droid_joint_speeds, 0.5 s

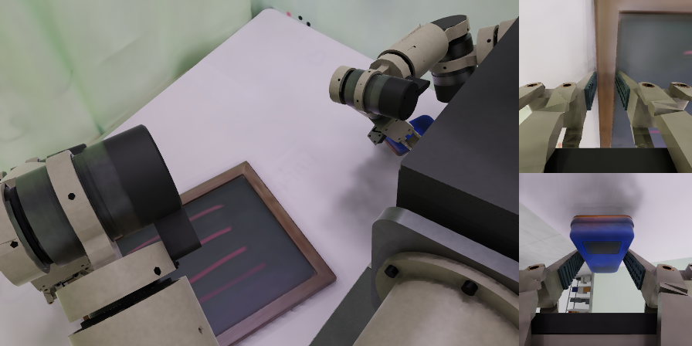R joints 159 -103 9 80 74 -136 -151, 216 -299 57, -24 -60 -77, 93 -37 0, 55. L joints -39 109 -103 70 4 46 -7, 485 338 28, -1 0 -100, -31 -95 0, 25. Camera 43 396 861, 36 -44 -82, -78 -63 0

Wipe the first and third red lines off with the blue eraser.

[0.00, 0.00, 0.00, 0.00, 0.00, 0.00, 0.00, 0.82, -0.01, 0.04, -0.15, -0.01, 0.16, 0.02, -0.21, 1.00]
